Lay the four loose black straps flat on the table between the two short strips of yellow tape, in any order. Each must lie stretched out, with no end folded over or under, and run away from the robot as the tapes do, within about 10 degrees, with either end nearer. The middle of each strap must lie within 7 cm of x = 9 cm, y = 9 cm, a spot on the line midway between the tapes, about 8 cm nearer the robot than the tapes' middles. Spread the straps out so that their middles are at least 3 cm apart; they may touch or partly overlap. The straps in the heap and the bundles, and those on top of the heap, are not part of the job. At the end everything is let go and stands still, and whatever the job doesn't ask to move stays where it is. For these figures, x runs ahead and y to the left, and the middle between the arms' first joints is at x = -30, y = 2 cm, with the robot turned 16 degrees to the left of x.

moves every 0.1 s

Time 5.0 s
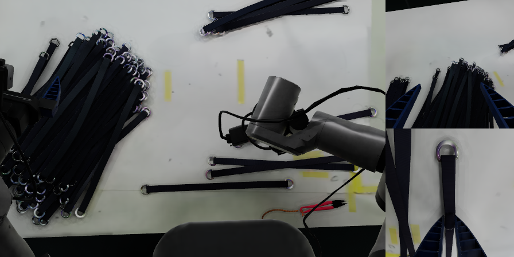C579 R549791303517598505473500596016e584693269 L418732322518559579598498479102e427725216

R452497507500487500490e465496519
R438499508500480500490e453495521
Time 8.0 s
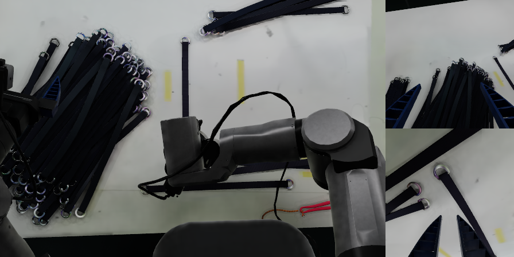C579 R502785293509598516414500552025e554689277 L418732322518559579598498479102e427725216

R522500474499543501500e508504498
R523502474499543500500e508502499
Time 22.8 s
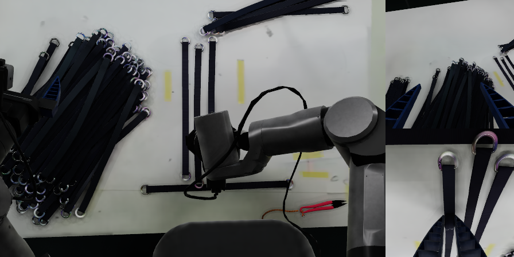C579 R510791299500598518400501495016e563681281 L418732322518559579598498479102e427725216

R498504498499499500514
R500502500500500500510
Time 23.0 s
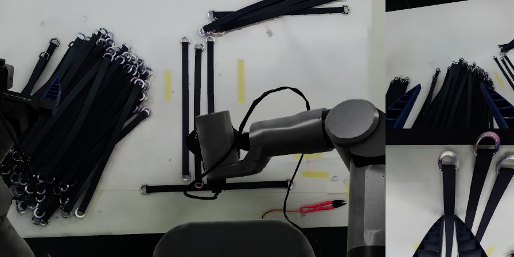C579 R510791299500598518400501495021e563683280 L418732322518559579598498479102e427725216

R499501499500500500508
R499501498
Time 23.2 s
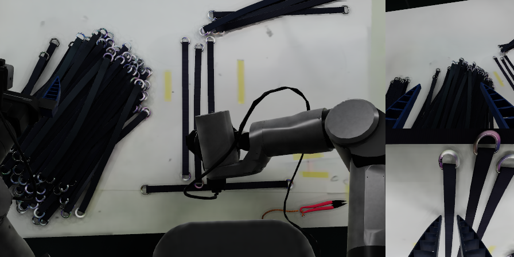C579 R510791299500598518400501495025e563683280 L418732322518559579598498479102e427725216

R499501498
R499501498
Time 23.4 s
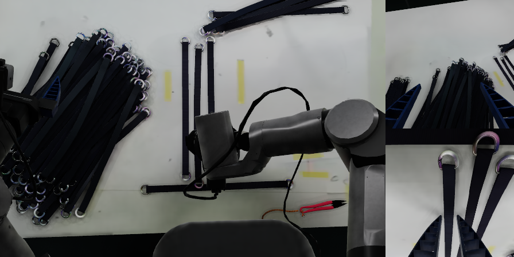C579 R510791299500598518400501495025e563683280 L418732322518559579598498479102e427725216

hold
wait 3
R500494499
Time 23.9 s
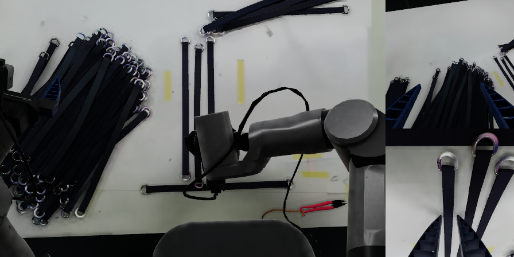C579 R510791299500598518400501495025e563683280 L418732322518559579598498479102e427725216

R500488498500502500500
R501486493501513500500
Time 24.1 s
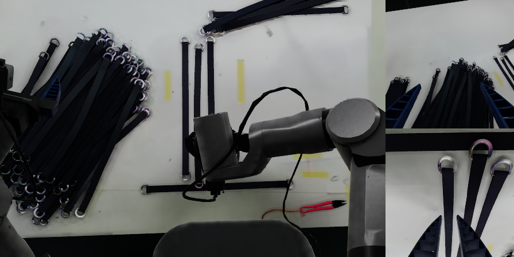C579 R510789298501598518400501500025e564682281 L418732322518559579598498479102e427725216

R503486488501522500500
R502491479500529501505
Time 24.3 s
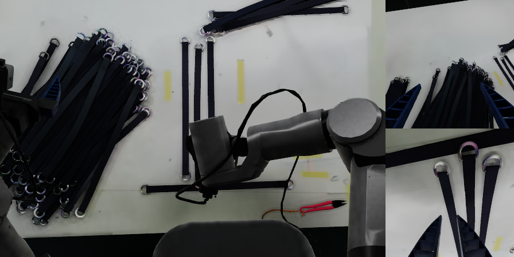C579 R511786295505598518402501519026e563683280 L418732322518559579598498479102e427725216

R501495475500535501505
R502498473500536501506
